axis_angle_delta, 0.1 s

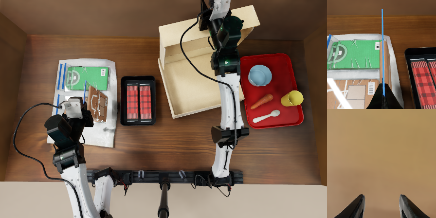R 655 -150 446, 97 26 -3, 26 -97 1, 36. L 314 319 275, 84 -1 -55, -1 -100 0, 1. Camera 154 0 1056, 18 0 -98, 1 -100 0

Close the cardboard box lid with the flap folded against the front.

right position: 0.1 0.0 -1.9; rotation: -0.23 0.97 0.00 3.8; gripper: 3.6
left position: 0.0 2.7 -2.5; rotation: -0.99 0.10 -0.09 3.3; gripper: 0.0
